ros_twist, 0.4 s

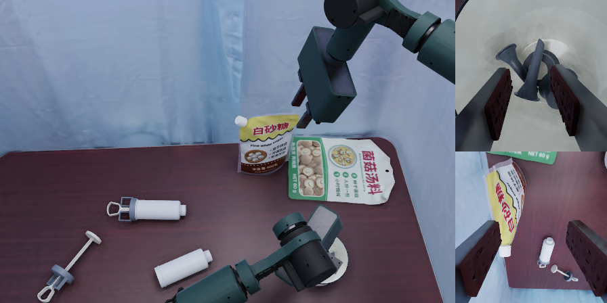R 574 -128 275, -1 24 -97, -100 -6 -1, 44. L 356 -171 58, 11 -36 -93, -73 60 -32, 26. Camera 88 32 918, 53 -2 -85, -4 -100 0

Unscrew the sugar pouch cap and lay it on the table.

right_twist: {linear: {x: 0.000, y: 0.000, z: 0.000}, angular: {x: 0.00, y: 0.00, z: 0.00}}
right_gripper: {position: 0.045}
left_twist: {linear: {x: 0.082, y: 0.104, z: 0.163}, angular: {x: -0.09, y: -0.12, z: -0.15}}
left_gripper: {position: 0.040}
